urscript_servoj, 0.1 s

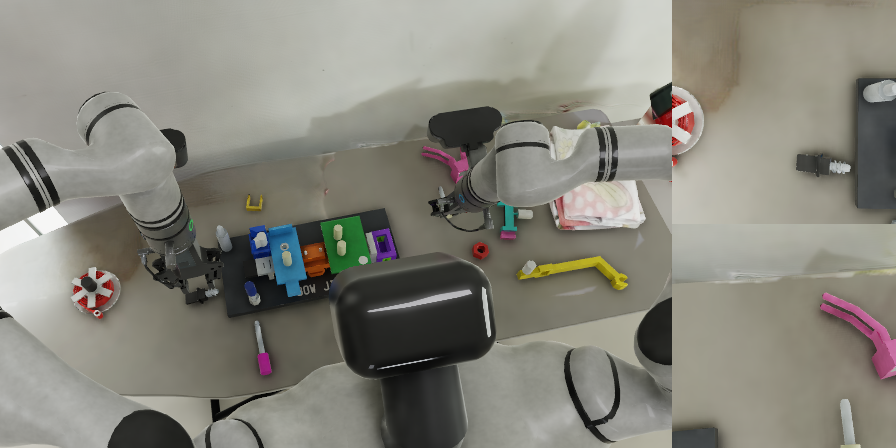R joints 55 70 -141 -111 -122 -74 260, 365 -192 41, 34 -1 -94, -3 -100 0, 12. L joints -72 -49 141 105 74 80 -242, 278 213 133, 0 0 -100, 3 -100 0, 29. Camera -61 85 870, 47 -9 -88, -20 -98 0
servoj([0.9686, 1.2142, -2.4585, -1.9306, -2.1215, -1.2944, 4.5338]) # right
rq_move(207) # right
servoj([-1.2524, -0.8505, 2.4646, 1.8408, 1.2946, 1.3996, -4.2225]) # left
rq_move(137) # left

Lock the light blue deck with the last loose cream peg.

servoj([0.9744, 1.2048, -2.4525, -1.9348, -2.1108, -1.2985, 4.5314]) # right
rq_move(255) # right
rq_move(134) # left
